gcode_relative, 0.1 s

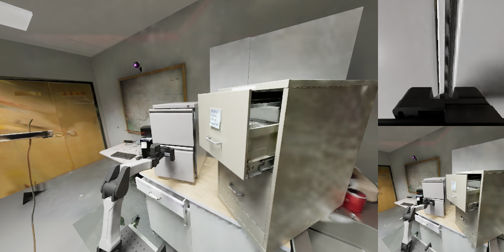R 569 188 339, 97 22 -1, -1 0 -100, 10. Camera -88 -501 730, 81 54 -23, 54 -84 -5

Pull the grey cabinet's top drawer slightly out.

G91 G1 X-12.0 Y-3.0 Z0.1 A0.0 B0.0 C0.0 S5.1
